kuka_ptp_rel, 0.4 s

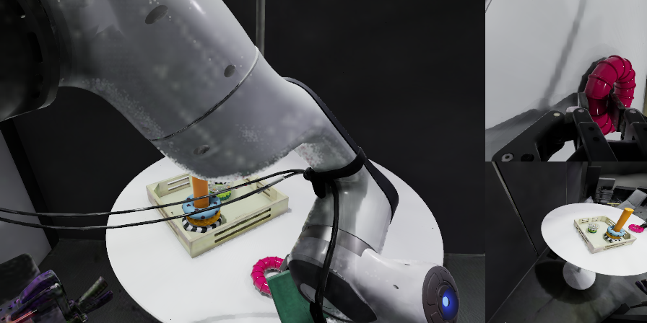R joints -44 49 7 -98 40 116 -50, 533 -229 26, 16 70 -70, 20 67 71, 26. Camera 183 -475 548, 61 63 -49, 72 -70 -1

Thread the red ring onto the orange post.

PTP_REL {A1 0.62, A2 -7.37, A3 -0.21, A4 -4.15, A5 0.21, A6 -2.21, A7 2.56}
GRIP(0.0)
